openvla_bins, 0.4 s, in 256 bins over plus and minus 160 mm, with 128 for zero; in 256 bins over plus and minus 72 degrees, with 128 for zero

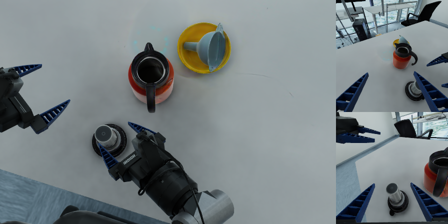R -118 58 922, -67 -55 50, 74 -55 39, 83. L -256 -57 864, 69 -45 56, 64 75 -18, 101. Camera 1104, 0 -20 -98

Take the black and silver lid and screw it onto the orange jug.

127 152 163 129 155 115 216 128 128 128 128 128 128 255
